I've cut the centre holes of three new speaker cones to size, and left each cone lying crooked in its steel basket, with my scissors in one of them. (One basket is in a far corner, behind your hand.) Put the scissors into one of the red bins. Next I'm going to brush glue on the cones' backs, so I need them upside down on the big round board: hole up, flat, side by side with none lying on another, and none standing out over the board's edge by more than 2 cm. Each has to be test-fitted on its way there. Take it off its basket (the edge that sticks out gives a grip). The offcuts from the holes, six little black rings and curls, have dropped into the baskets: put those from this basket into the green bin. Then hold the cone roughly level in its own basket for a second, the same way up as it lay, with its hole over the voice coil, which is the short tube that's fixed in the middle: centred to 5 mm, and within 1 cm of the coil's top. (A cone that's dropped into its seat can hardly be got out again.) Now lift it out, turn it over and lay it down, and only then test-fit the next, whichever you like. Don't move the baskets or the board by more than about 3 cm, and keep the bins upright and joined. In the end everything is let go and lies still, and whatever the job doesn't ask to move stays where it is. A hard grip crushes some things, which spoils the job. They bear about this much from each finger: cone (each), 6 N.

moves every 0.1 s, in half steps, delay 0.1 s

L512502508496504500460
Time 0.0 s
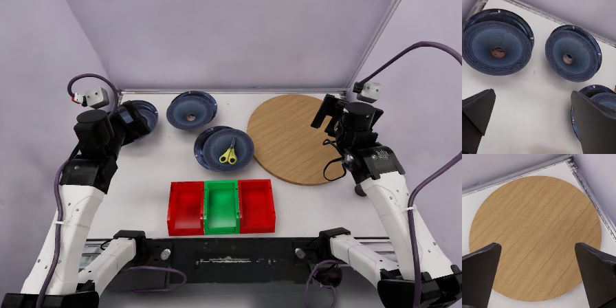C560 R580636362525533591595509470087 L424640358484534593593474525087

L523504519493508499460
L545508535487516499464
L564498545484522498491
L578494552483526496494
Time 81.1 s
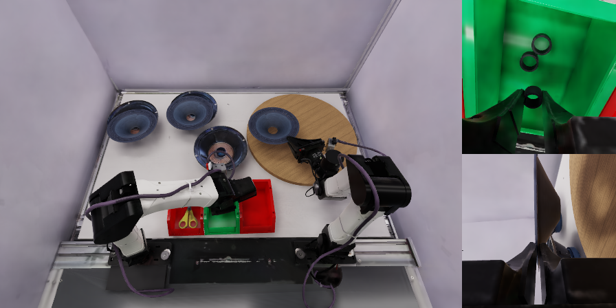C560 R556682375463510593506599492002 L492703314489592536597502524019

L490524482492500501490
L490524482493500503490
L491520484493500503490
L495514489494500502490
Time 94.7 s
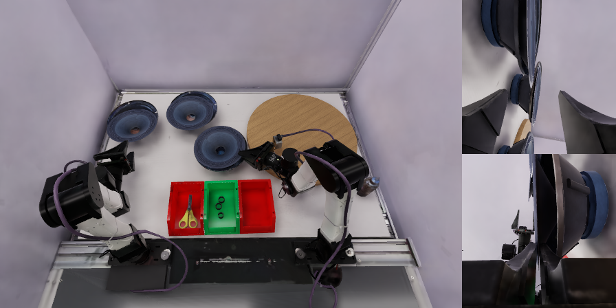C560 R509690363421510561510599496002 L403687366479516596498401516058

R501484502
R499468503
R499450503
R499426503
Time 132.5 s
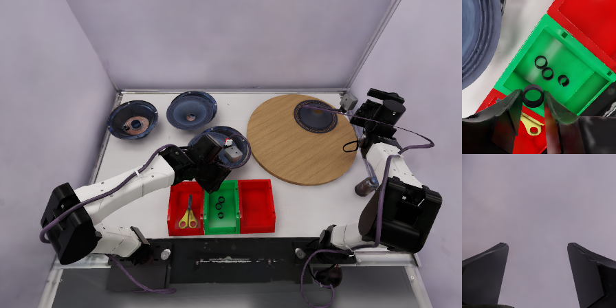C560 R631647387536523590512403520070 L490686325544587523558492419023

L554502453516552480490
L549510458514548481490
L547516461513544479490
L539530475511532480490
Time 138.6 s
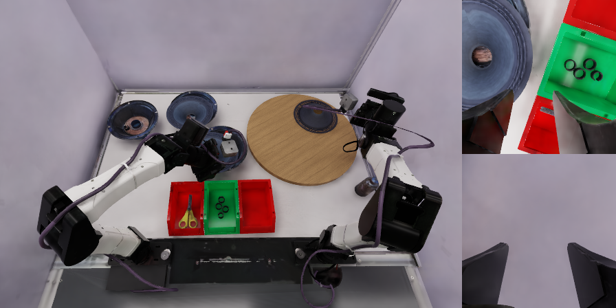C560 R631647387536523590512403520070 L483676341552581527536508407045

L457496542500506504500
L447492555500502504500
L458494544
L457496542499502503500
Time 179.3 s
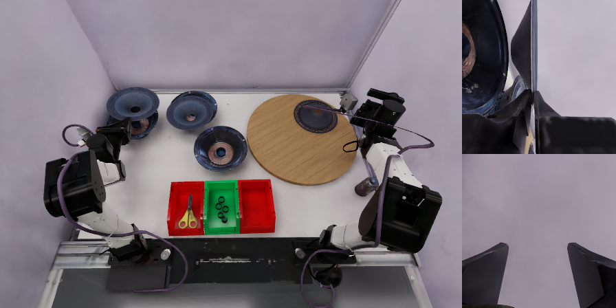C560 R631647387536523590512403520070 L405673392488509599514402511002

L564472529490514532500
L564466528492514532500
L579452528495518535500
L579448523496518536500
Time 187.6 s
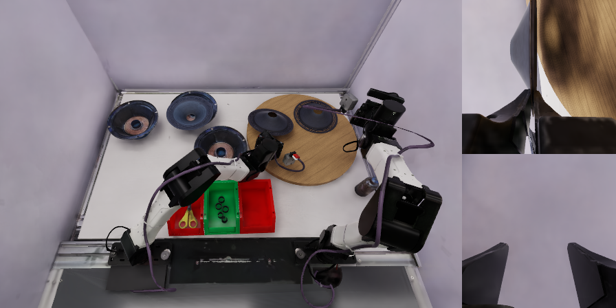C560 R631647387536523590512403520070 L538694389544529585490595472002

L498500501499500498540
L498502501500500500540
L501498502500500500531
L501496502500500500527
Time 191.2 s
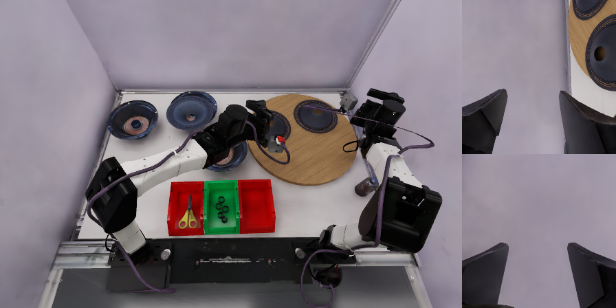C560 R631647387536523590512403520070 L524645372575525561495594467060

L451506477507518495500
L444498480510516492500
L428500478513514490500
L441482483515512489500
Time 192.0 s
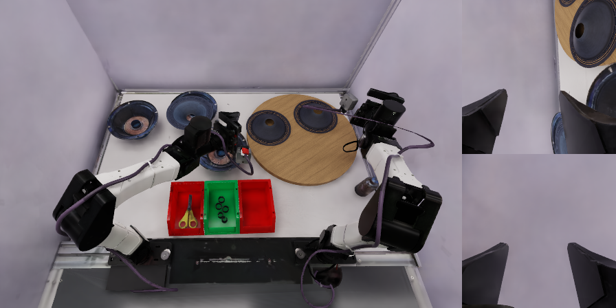C560 R631647387536523590512403520070 L504657370578524557496594466060

L447492498518508492500
L448490500520508492500
L434504502521508493500
L444498502519506494500
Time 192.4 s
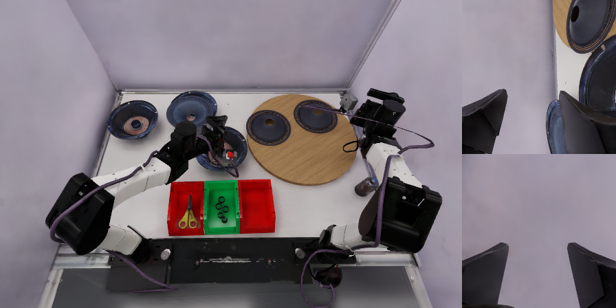C560 R631647387536523590512403520070 L494662372578522559498595468060

L450494504519506494500
L450490506522506495500
L434502513522504495500
L446502510519504499500
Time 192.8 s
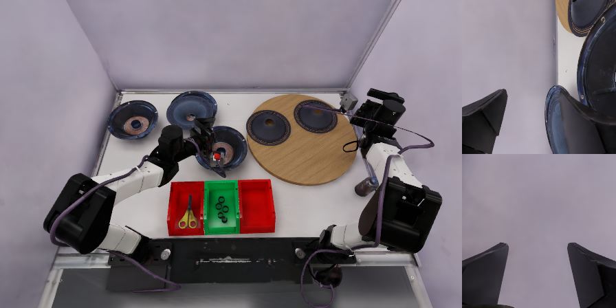C560 R631647387536523590512403520070 L484665374577518562500596472060

L450508510517504499500
L453514511518504501500
L436526518516502502500
L449522513513502501500
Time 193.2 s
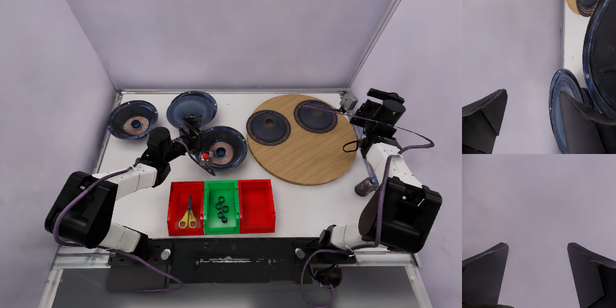C560 R631647387536523590512403520070 L474668378574514565502597477060

L451516512514502503500
L452512509516504502500
L444516512517502504500
L428528515515498505500
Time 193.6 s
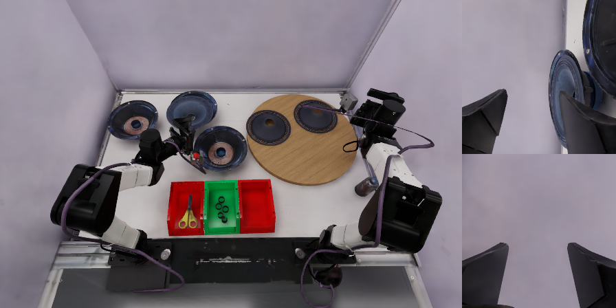C560 R631647387536523590512403520070 L464672382572512569503598481060

L430528510515500505500
L450518504515502505500
L446518501516502506500
L447520498516502506500
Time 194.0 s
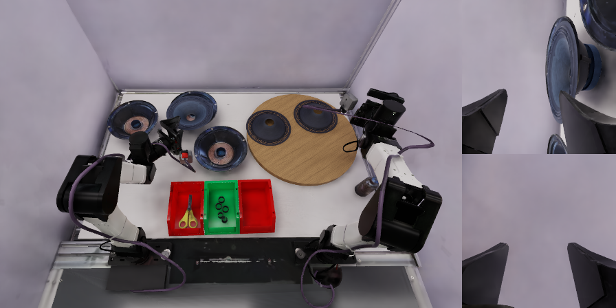C560 R631647387536523590512403520070 L453677385568510573502599484060

L462516497513504505500
L459524495513502505500
L469520493513504505500
L475518493511504506500
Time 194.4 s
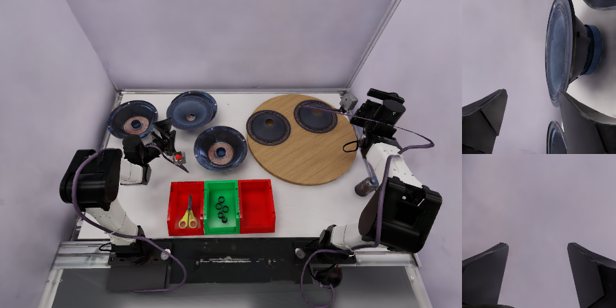C560 R631647387536523590512403520070 L446681386566508575501599488060

L474520494509502505500
L482516492510502504500
L484518494509504505500
L488516492506504504500
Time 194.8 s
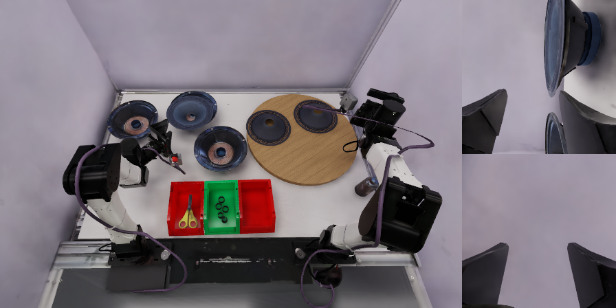C560 R631647387536523590512403520070 L441684387564507576501599490060

L494512492506504504500
L500510494508504503500
L500518496506504504500
L498518494504504505500
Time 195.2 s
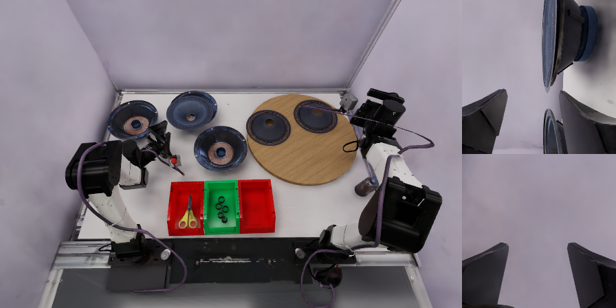C560 R631647387536523590512403520070 L440687387564507577500600491060

L500512496504504505500
L502508499506504504500
L502506499505504502500
L502506499503504503500
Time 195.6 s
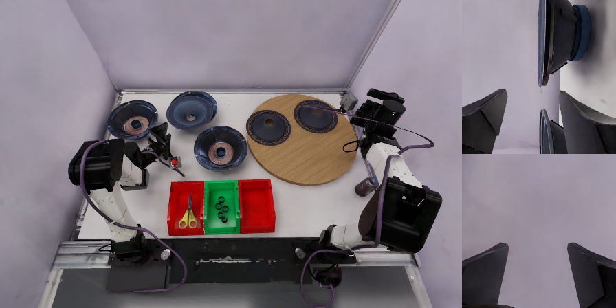C560 R631647387536523590512403520070 L440689387564507577500600491060

L502496499505504502500
L502492499506504504500
L502492499506504504500
L502494499506504504500
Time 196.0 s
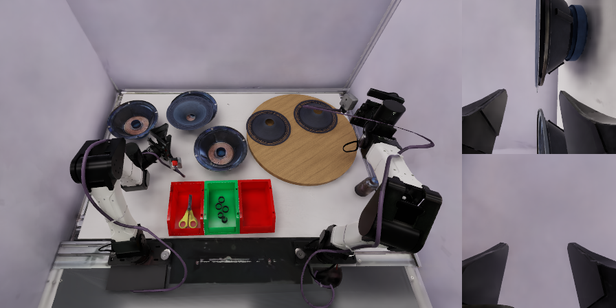C560 R631647387536523590512403520070 L440690387564507577500600491060

L502494499505504502500
L502494499
hold
hold
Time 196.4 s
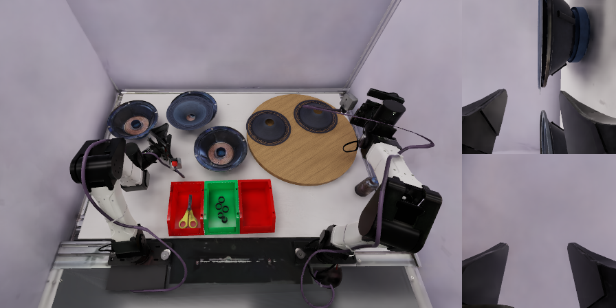C560 R631647387536523590512403520070 L440689387565506576499600493060

hold
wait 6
L503502507
L509502516
L520502526
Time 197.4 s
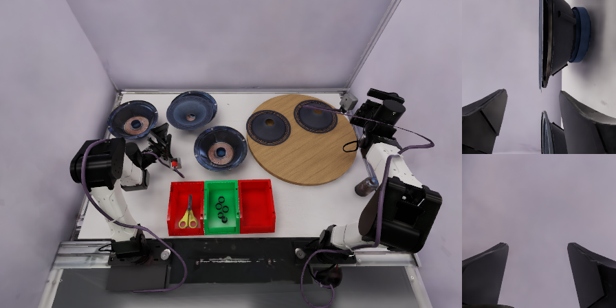C560 R631647387536523590512403520070 L440689388566505575499600494060

L526506530501498502500
L525508524
L524514520
L518514518494496500500
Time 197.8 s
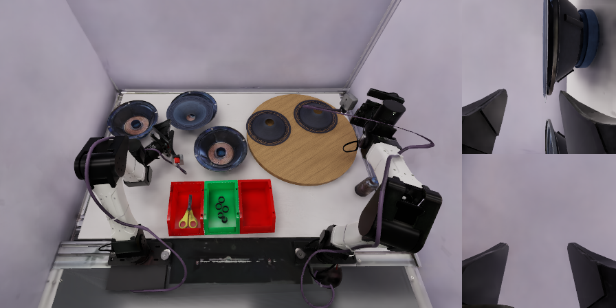C560 R631647387536523590512403520070 L443688391566504575498600497060

L517514519494496500500
L515514515494498500500
L515518511494498500500
L514520512494496500500
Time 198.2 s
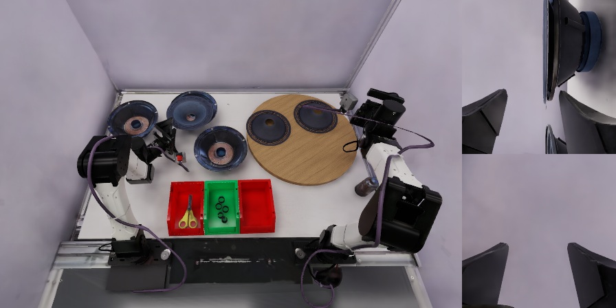C560 R631647387536523590512403520070 L445688394566504575498600496060

L515520511494496500500
L515518511
L513518510
L509514507
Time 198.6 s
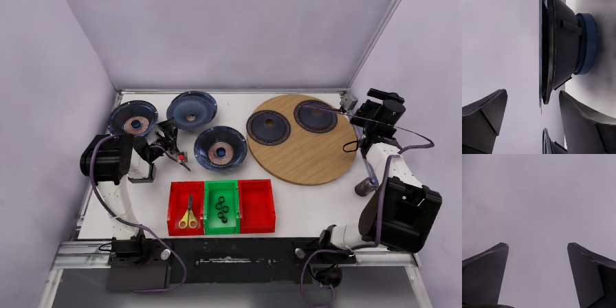C560 R631647387536523590512403520070 L446690395566505575498600496060

L508514503
L509508501
L509506501
L509508501
L509508501
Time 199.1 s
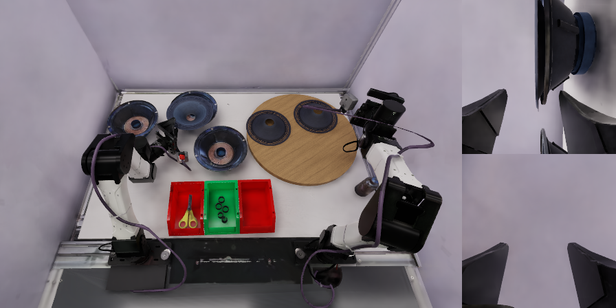C560 R631647387536523590512403520070 L446691395565505576498600495060

L509508501
L504506500
L500506500
hold
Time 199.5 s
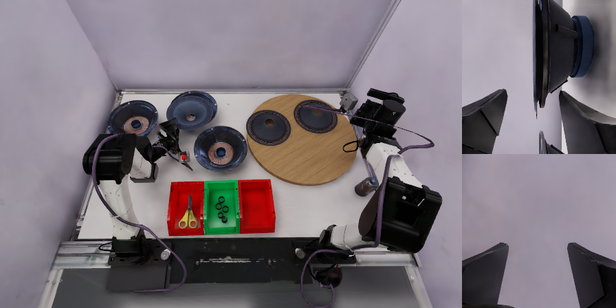C560 R631647387536523590512403520070 L447691396565506576498600494060

hold
hold
hold
L499500498502502499460
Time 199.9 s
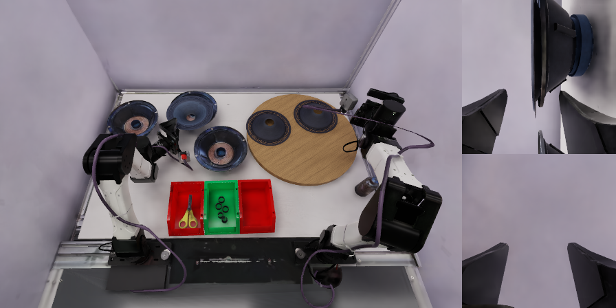C560 R631647387536523590512403520070 L447691396565506576498600494060

L499500498502502499460
L499500498502502499460
L498494501502500499484
L500490500502500499489
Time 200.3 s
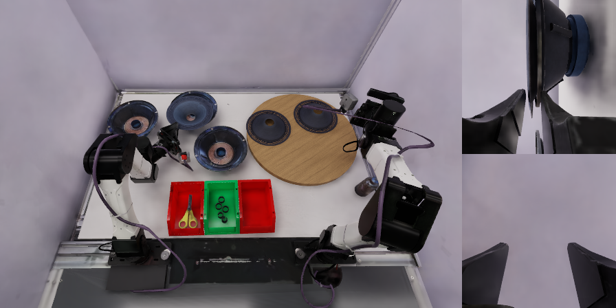C560 R631647387536523590512403520070 L447692396565507576498600493004

L500492500
L500494500
L500494500
L500496500
L500496500
L500496500
L500496500
L500496500
L500496500
L502496499
L500496500
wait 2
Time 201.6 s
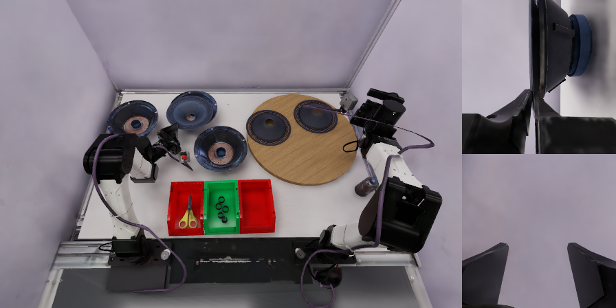C560 R631647387536523590512403520070 L447692396565506576498600494002

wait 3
L500492500
L500484500
L500470500
L502460499
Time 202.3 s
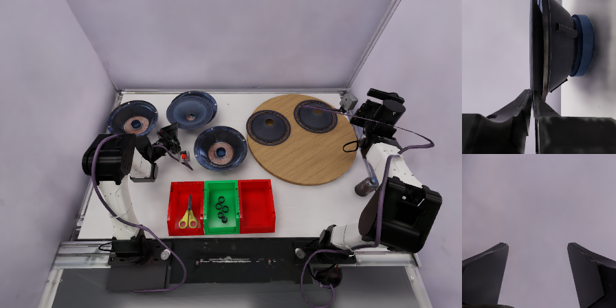C560 R631647387536523590512403520070 L447690396565506576498600494002

L499450498
L497444499500498500500
L482452499496488500500
L471460499494478500500
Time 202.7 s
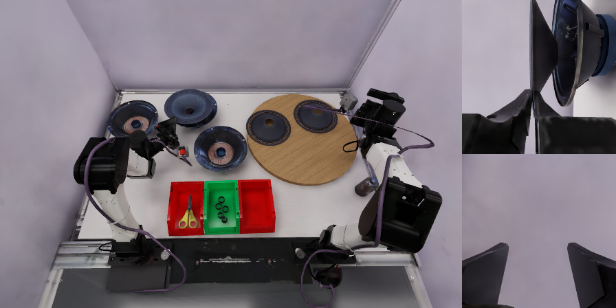C560 R631647387536523590512403520070 L447679396565504576498600497002

L455476497489466500500
L444490495487458499500
L433506489485454500500
L428514489485450500500
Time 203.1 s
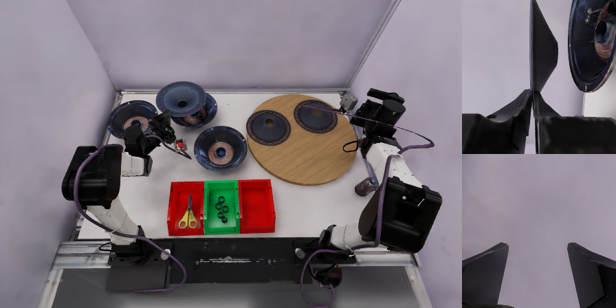C560 R631647387536523590512403520070 L440671395551505586499600495002

L428524484487450499500
L427528481488450498500
L430532477489452500500
L433532474491454499500
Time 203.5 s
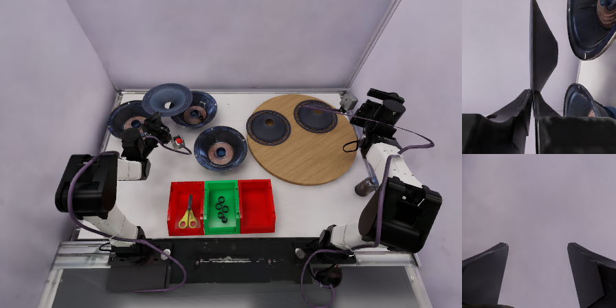C560 R631647387536523590512403520070 L431673393533509594501599490002

L436524472494456500500
L437518470496456502500
L441514468498458501500
L442510466498460501500
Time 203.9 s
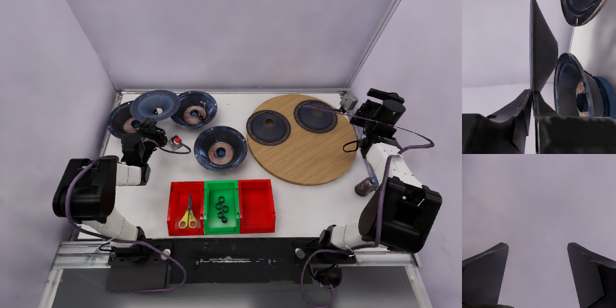C560 R631647387536523590512403520070 L423676389515513598503599487002

L446506464498462501500
L448502463499462503500
L450504464499464503500
L454510463498466501500
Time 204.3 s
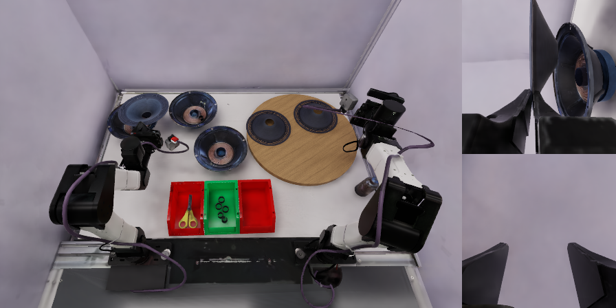C560 R631647387536523590512403520070 L416675385499513599504599487002

L457518464496468502500
L459522463496470502500
L468528470499476503500
L475536476499482503500
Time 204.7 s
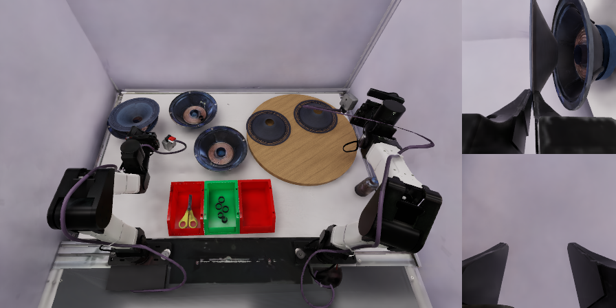C560 R631647387536523590512403520070 L410678380485516598506599485002

L485536485503488501500
L491540493503492501500
L494538496503494501500
L497530497504496500500
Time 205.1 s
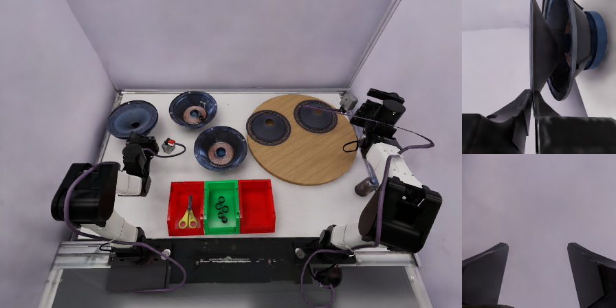C560 R631647387536523590512403520070 L409683379483517597506598483002

L497516497507496501500
L498514494507496501500
L498516494505496502500
L498516494
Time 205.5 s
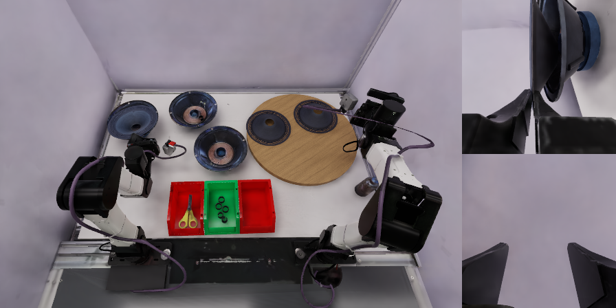C560 R631647387536523590512403520070 L409685379482516597506599485002

L500518494
L500518494
L499518492
L499520492
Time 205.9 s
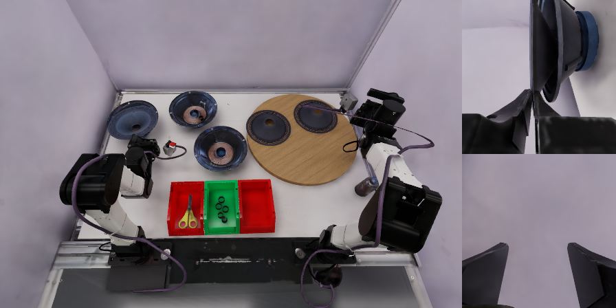C560 R631647387536523590512403520070 L409687379482515597506599485002

L499514492
L500510494
L500510494
L500512494
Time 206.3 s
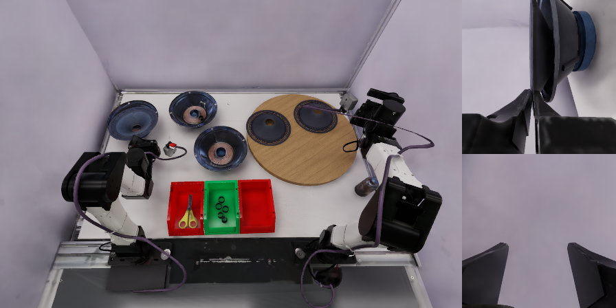C560 R631647387536523590512403520070 L409687379482515597506599486002

L500512494
L500510494
L498502496
L497496499
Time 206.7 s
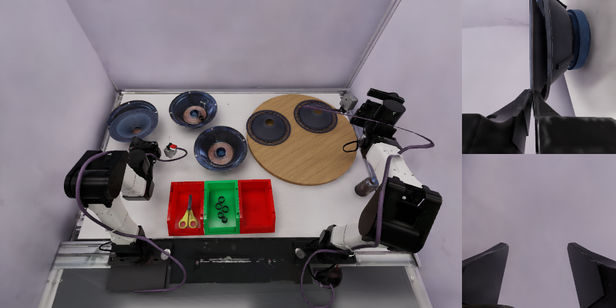C560 R631647387536523590512403520070 L409689378481515597506599486002

hold
hold
hold
hold
